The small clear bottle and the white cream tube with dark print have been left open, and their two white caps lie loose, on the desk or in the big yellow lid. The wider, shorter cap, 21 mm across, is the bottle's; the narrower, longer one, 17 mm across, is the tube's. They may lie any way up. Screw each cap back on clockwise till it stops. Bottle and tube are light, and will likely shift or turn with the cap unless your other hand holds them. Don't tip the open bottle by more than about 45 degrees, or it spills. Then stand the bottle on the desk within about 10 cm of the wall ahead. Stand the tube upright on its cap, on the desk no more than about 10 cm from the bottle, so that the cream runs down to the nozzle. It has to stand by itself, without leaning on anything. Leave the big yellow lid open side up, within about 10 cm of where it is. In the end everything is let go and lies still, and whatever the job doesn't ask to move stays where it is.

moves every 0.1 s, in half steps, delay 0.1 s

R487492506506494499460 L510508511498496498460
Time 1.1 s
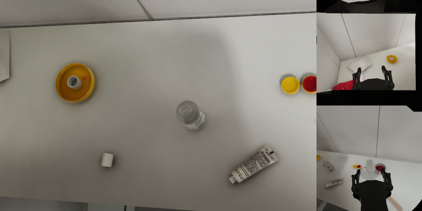C569 R534645275480526594598500521066e521596145 L370647287530527591595501469067e366596155

R475484512512490500460 L520516523497492494460
R460476518518482501468 L538522537497488492466
R449470522522478501487 L545528546493484491486
R464478517516484500500 L537516535495490491495
R462478518518484499500 L539512533497490492500
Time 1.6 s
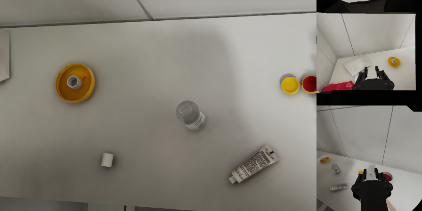C569 R525639279467513594594497533028e524600147 L377652295523530593597495478028e368603158

R451470521524478500500 L544526538493484495500
R466480515516486500500 L539514529495490495500
R464476517516486500500 L539510529495490495500
R448468520524478500500 L541520532492486497500
R464478515518484499500 L536510525495492495500
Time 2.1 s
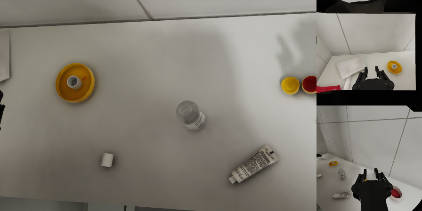C569 R513632283452496587587489548028e527606153 L385659302512537592599491491028e373613162

R468478515518486499500 L536508523495490497500
R450468517524480498500 L540518524490484499500
R441462523528476498500 L558514526488486498500
R441462523530476498500 L556510524486488500500e525546543
R442462521530476498500 L555506518486488500500e519542544
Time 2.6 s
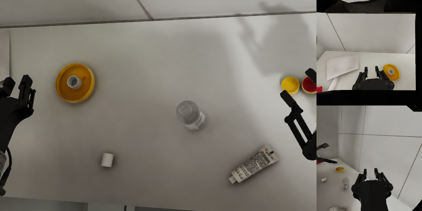C569 R501624287437479575578476559028e531616163 L395663307500547588600492504028e382624170

R442462521530476498500 L557502514484490502500
R444462518532478497500 L553500506482492503500
R446462518532478497500 L551496503482494503500e530532542
R448466516532480497500 L546492493482496503500e518528540
R455468513530482498500 L543488490482500503500
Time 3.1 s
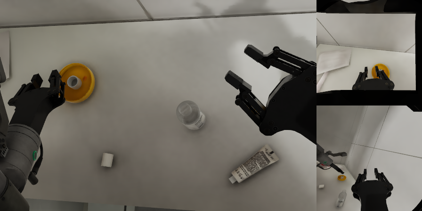C569 R486614291422462550563456564028e534626179 L407665306491563577599498513028e389632180

R471480510520488499500 L529490492488500500500
R477482507518492499500 L525490488490502499500e505512521
R477484505518492499500 L520492483488502500500e499512522
R477486505518492499500 L518488487490502499500
R482488505514492500500 L515490490490502499500
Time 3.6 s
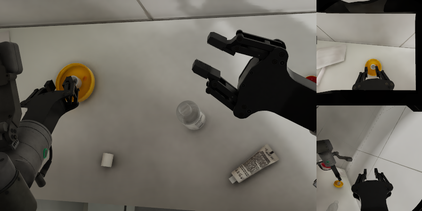C569 R480611292419456538558445561028e534631189 L412663303492571570599500512028e392635185

R490492503508496501500 L509494495e494508517
R492494503508498501500e490510516 L508496499496500499500e483510519
R490496501510498501500 L504498499496502501500
R490494503510496501500 L508500499494502501500
R490494503508496501500 L508502497494502499500
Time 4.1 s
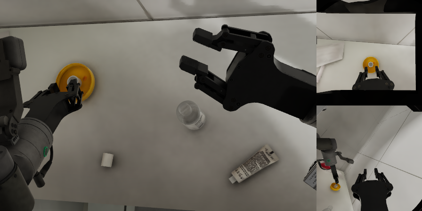C569 R477609293417452530556440557028e533633194 L414663301493575566599500510028e392637188

R490492503510496501500 L510502497494502499500e491508520
R492494501508498501500 L504502497e477508522
R496496501
hold
hold
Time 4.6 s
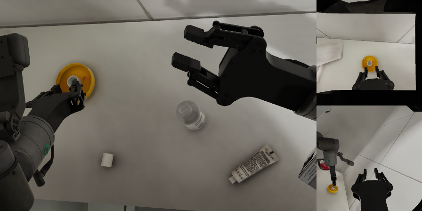C569 R476608293417451527555438556028e532634197 L415663301494577564600500510028e392638191

hold
L496512513
L491520522498500498500
L487520522
L492518517e461508526
L498518512e453506525
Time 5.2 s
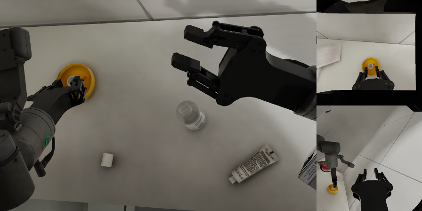C569 R476608293417451527555438556028e532634197 L414667304495577563599498510028e390639194

L494514511
L499510508
L501510506
L499506504e479500509
L499508504e475500510
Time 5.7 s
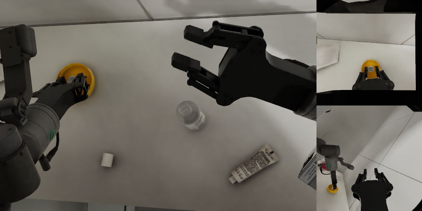C569 R476608293417451527555438556028e532634197 L413670306494577563599499510028e384640198

L497510507
L501508504
hold
hold
L500500500500500500473
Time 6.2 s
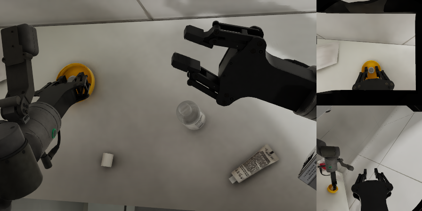C569 R476608293417451527555438556028e532634197 L413671307494577563600500510028e382640199

L500500500500500500473
L500500500500500500481
L500500500500500500481
L500500500500500500481
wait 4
L505474503
L509446505
L527440518512506486490
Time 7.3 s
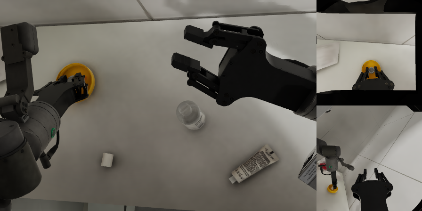C569 R476608293417451527555438556028e532634197 L415665308496577564600498509020e381640200

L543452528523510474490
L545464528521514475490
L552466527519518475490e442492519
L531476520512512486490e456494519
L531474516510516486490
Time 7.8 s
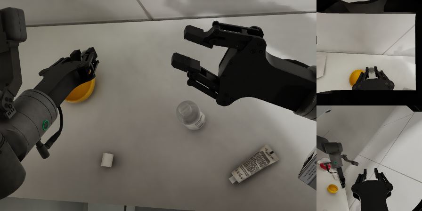C569 R476608293417451527555438556028e532634197 L425657314517566574598479496020e375639203

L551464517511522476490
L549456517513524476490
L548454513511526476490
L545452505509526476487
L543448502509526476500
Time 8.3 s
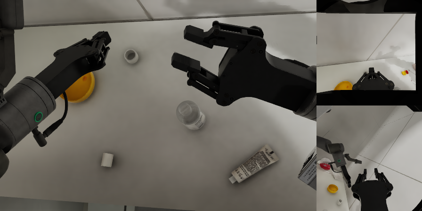C569 R476608293417451527555438556028e532634197 L440647316548552571586458472000e367638207

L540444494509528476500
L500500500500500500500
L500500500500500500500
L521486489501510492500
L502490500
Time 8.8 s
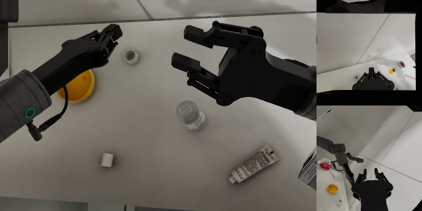C569 R476608293417451527555438556028e532634197 L446641315560544566578451461000e364637209

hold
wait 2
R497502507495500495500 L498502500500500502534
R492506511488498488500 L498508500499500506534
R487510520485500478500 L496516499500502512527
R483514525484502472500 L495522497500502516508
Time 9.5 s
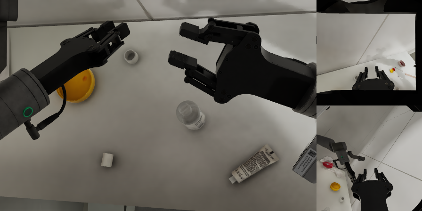C569 R473610296412464531548437562028e533633197 L445643315558548566581456461034e363637211

R484520527491506469500 L493532495499502520500
R484526527499510468500 L493534493498504525500
R491528520510516472500 L489538492498504527500
R499530510519518477500 L487536492498502527500
R511534494524518486500 L486538488496502525500e485494524
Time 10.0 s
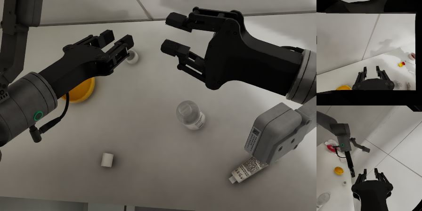C569 R470618301410484540537424554028e532634196 L442651313548560564587473459034e363637214

R522534487529516492500 L488534488495502523500e482492527
R537536476530512498500 L484532488496502525500
R544530471529506502500 L486528488495502523500
R532522483516504502500 L493516491496502513500
R529516488511498504500 L497512492496500511500e484492527
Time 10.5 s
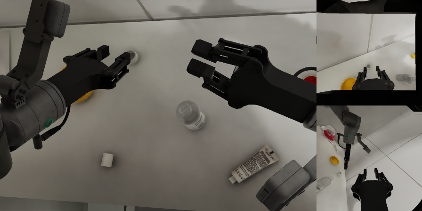C569 R478624295413475542539413529028e531632192 L438658310536571561591489459034e361636219

R530510481511490506500 L493512495498500512500e479488533
R528522474510486503500e698392544 L492510497500502512500
R526520470511486504500e664398555 L495510495497500508500
R528520472508486503500e623414551 L497508496497500507500e487490524
R528518474506486501500e597424552 L502508500497500505500e478486531
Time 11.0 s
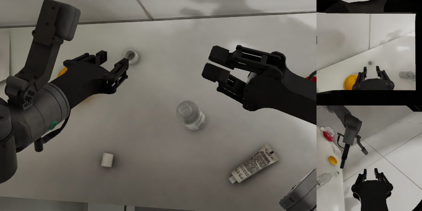C569 R482625292412467534542413525028e551621197 L437660309531574559591495460034e360635223

R525516480502488500500e568440549 L495510507501500508500
R517512491500490500500 L499512504499502506500
R512506496502492500500 L498512502
R512504498502492500500 L499510504499500504500e487490524
R514504496500492500500e523470535 L500512502499500504500e486488528
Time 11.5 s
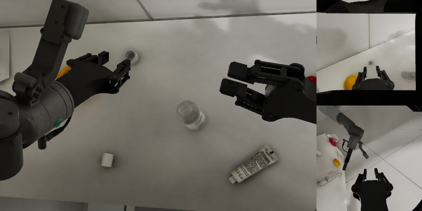C569 R486627288410465526541413527028e562612205 L437663310528576558591498459034e357633228

R510504499 L497508505
R504504501 L500504502
hold
hold
hold
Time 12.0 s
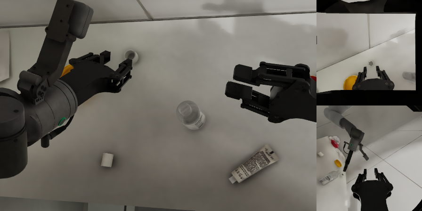C569 R486627288409466525540413528028e564609208 L437664311527577558591499459034e356632231

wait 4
L505512509
L511522519500500502500
L511524519
L510520515e497492523
L506518511e491490522
L499514508
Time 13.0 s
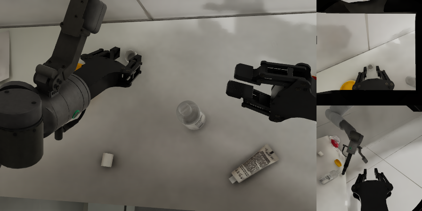C569 R486627288409466525540413528028e564609208 L439669314527577558591499459034e357632234

L499512506
L501512506
L501508504
L501506504
L503508506e496494513
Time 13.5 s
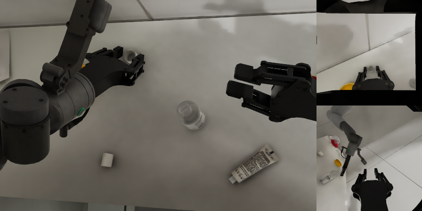C569 R486627288409466525540413528028e564609208 L440671316526577558591500459034e357631236

L503508506e494492513
L499504504
hold
L498500500500500500466
L498500500500500500466
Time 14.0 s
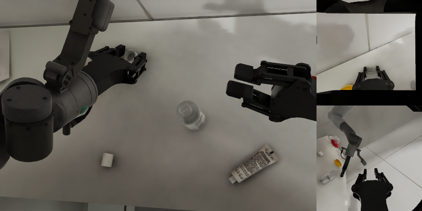C569 R486627288409466525540413528028e564609208 L440672316526577559591500459023e356630237

L500500500500500500478
L500500500500500500482
L500500500500500500482
L500500500500500500482
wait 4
L504472499
L506446499
L526440500504506483490
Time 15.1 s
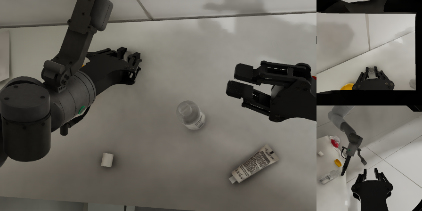C569 R486627288409466525540413528028e564609208 L441666315529577558591498458020e355630237

Re513480518 L542452496506512469490
Re517474522 L541464492505514467490
L545466487503514467490
L545464487503514467490
L545464487503516467490
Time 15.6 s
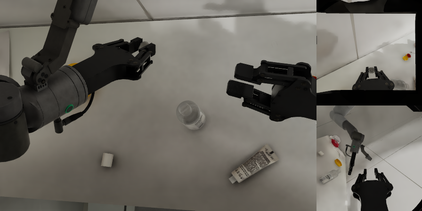C569 R487627289409466525540413528028e566606210 L453657313555563555581475447020e351627236

Re513476520 L542464486506516469490
Re516474524 L540466486506516469490
L540468484504518469490
L536468485504518471490
L532466483506518471490
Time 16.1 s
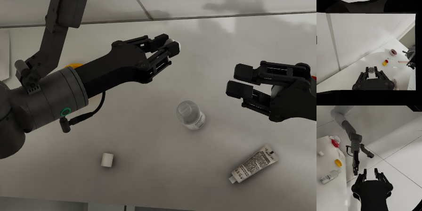C569 R486627288409466525540413528028e568603213 L466645308582537544557454432020e346624234

L530468481508518471490
Re509484517 L525470480508520471490
Re509482517 L523470476508522473490
R498500500 L519468477508522475490
R496498503 L517466475510522474490e512510496
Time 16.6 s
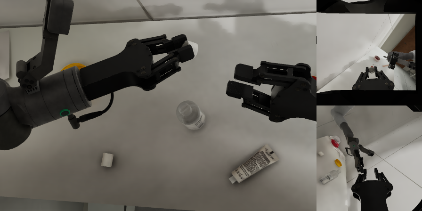C569 R486627289409466525540413528028e568602214 L473635302596510528529448419020e346624233

R494496501 L515466476512520472490e514514496
R492496501 L512466474510520472490
R496498501 L506484485506512485490
R498500500 L504484489506510487490
R496500501e505488518 L508478483510512484490
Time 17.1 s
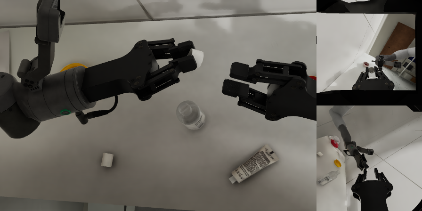C569 R485627289409466525540413528028e568602215 L475628297598491515508451413020e348626234

R496500503e505486518 L508480483508512485490
L504488489505508491490
R498500502 L507494493503506493490
R498500500 L511492492505506493490
R496500501 L511494492503504493490
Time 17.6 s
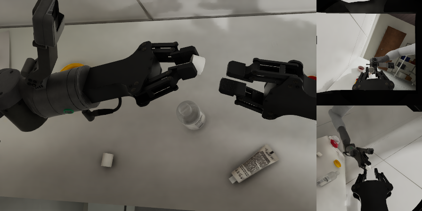C569 R484626289409466525540413528028e569601216 L476625293598481506497456410020e351627235

R496500501 L509494493503504493490
R496498501 L509496491503506495490
R496498501e504488516 L509496493503504495490
R496500501e504488516 L509494493503504495490
L507498495
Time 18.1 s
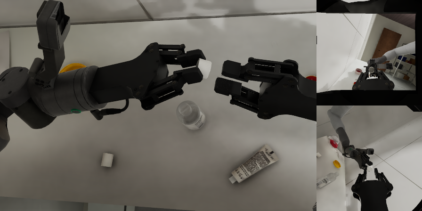C569 R483626289409466524540413528028e569600217 L478623291597476502491458409020e353629236

hold
hold
hold
hold
hold
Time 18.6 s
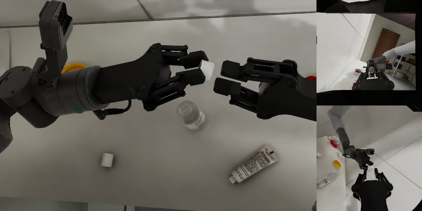C569 R483626289409466525540413528028e569599218 L479623291597476501491459409020e354629237

hold
hold
R495500507501504506500
R490498512501506510500
R485502510499506510500
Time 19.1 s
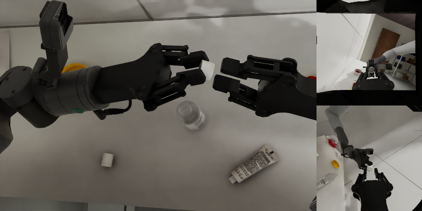C569 R482625291412462527545414526028e569601218 L479623291597476501491459409020e354629237

R489502506499504506500
R488500504
R492500501
R490496501
R488496502
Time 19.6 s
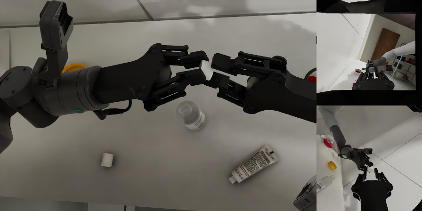C569 R480625292413460528547415526028e567603219 L479623291597476501491459409020e354629237

R490496501
R494498501
hold
R498500498500500500472
R498502498500500500472
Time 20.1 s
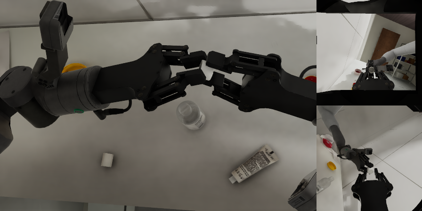C569 R479625292413461528547415526020e567603219 L479623291597476501491459409020e354629237

R500500500500500500480
R500500500500500500480
R500500500500500500480
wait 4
L498500500500500500515
L498500500500500500515
L500500500500500500513
hold
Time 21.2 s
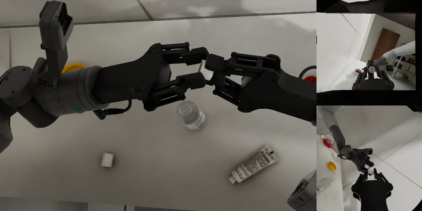C569 R479625292413460528547415526020e567603219 L479623291597476501491459409034e353629236

hold
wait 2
R513508494 L474500502
R525514490 L450502505
R517516491510498484490 L462508506504500497500
R501510496520498473490 L486512500507504495500
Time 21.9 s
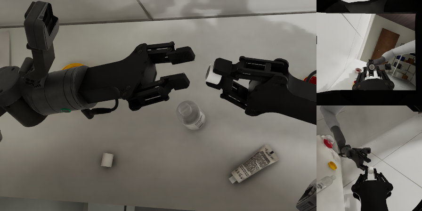C569 R481627290410465526541411522020e568601218 L472624292597474500489461409034e352628236

R496498499524496470490 L499520496507506495500
R492498497524492472490 L503522495510504497500
R492498497526492472490 L505524493510504497500
R492498497526492472490 L505524493508506497500
R493498497526488474490 L503524495508506499500
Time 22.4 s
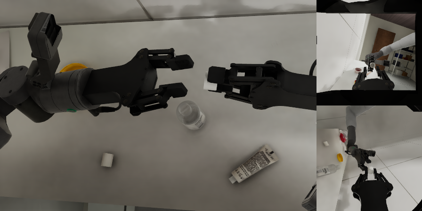C569 R479628289403483515518402505020e570596219 L473629290596471494484467407034e354629237

R493498497524488474490 L503524495508504501500
R493498497524488474490 L503524495508504501500
R493500497524486474490 L503524493508506503500
R496500499524486474490 L501526494511506504500
R495500497524486472490 L499524494511504506500
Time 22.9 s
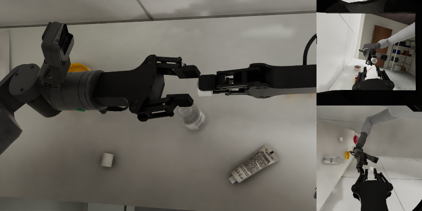C569 R477629287400508500492402482020e572592221 L473636288596475486480476405034e357630240

R497502496524486472490 L499526494509506509522
R497504496524486472490 L497526494511506508522
R498506498522488472490 L493528497512508510514
R498506498522488470490 L491530495512510512500
R498510498522490469490 L488530500514510514500
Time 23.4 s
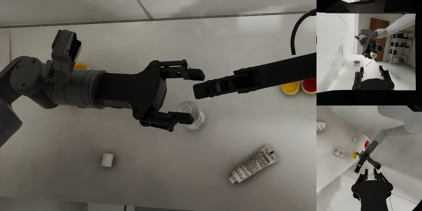C569 R476632286406535493471412462020e573588223 L472643287596486477475483405056e357628244

R498510498522492470490 L486530500516512514500
R500512498522492470490 L482528503516514516500e489474538
R500514498522494469490e505476505 L479530505517514518500e486468541
R500514498521494467490e505476507 L473530508517514520500
R502514498519494467490 L469528509517514522500
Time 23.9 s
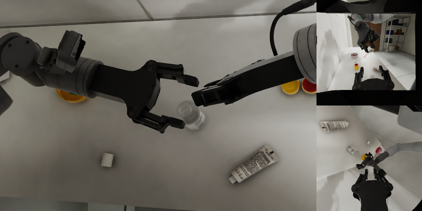C569 R476636286421561497450433445020e573585224 L467651287593505465465493407056e355623251

R504512497518494469490 L466526513517512522500
R503510495516494469490 L468524515517508520500
R499504496512496482490 L479516511510504513500e483468525
R500502498508494487490 L483510507508504511500e483468523
R506508499508494483490 L481514507508504513500
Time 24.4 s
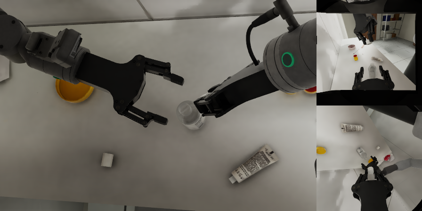C569 R478639285436577501440451436020e573583227 L461656290589522461460497408056e352617256

R502504498508494483490e499484518 L481512509508502511500
R500502498506496487490e500478516 L485508506507502509500
R502500502507498491490 L491504505505502505500e490478516
R504502501505498491490 L496506503505502505500e492476517
R506504497504496489490 L496514501505502507500
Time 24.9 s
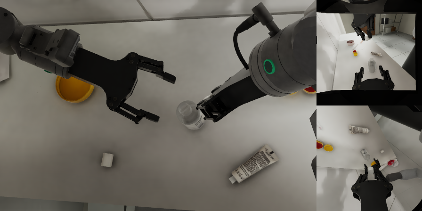C569 R478640285444583503437461433020e573581230 L458658291587529460459499409056e350613258

R504504497504496487490 L496514501505500507500
R502502498504496487490e499482518 L498512500505500507500
R500500498503496492490e500476514 L498508500505500505500
R502498502 Le497486508
Le497488508
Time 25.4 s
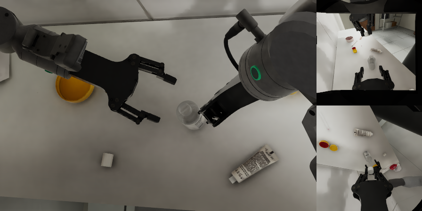C569 R479641284451587503437467430020e572579233 L458661291586534462459500409056e349611260

hold
hold
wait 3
L517504489
L529508480
L533510475498504500500
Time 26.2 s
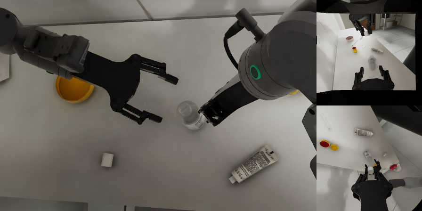C569 R479641284451587504437467430020e572579233 L460661290586534462459501409056e349610260

L525508480
L520508487
L517510489
L517508489
L515506492
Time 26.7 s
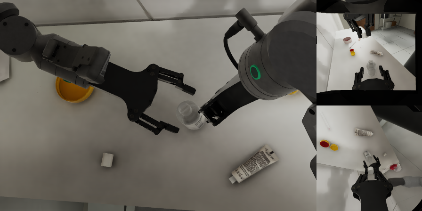C569 R479641284451587504437467430020e572579233 L466663287585534461458500409056e352612261

L513506492e503496508
L507504495e501494508
L507502495
L512502496
L509504495
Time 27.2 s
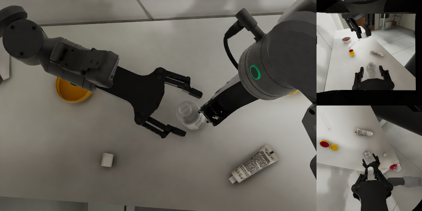C569 R479641284451587504437467430020e572579233 L468664286585534461458500409056e353612262

L505504495
L502502498
L502502498500500500460
L502502498500500500460
L502502498500500500460
